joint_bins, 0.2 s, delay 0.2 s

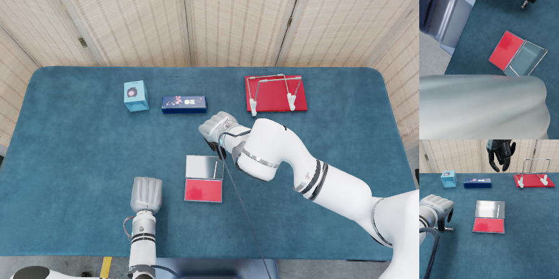R joints 79 -83 62 -75 65 64 -152, 450 -37 210, -49 8 -87, 79 47 -40, 28, tips -15 95 113, -34 124 136, -34 87 88, -48 86 75, -63 84 62. L joints -37 -116 -20 -97 33 93 71, 360 160 40, 0 -5 -100, 100 -8 0, 37, tips 9 100 115, 29 131 137, 35 91 91, 42 91 65, 60 93 55. Camera 216 -22 867, 38 1 -92, 0 -100 -1

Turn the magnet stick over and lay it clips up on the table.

127 121 126 134 123 122 126 63 128 128 128 128 128 128 128 128 128 128 128 128 128 128 128 136 143 130 109 130 125 123 120 128 127 129 128 130 128 128 128 128 128 128 128 128 128 128
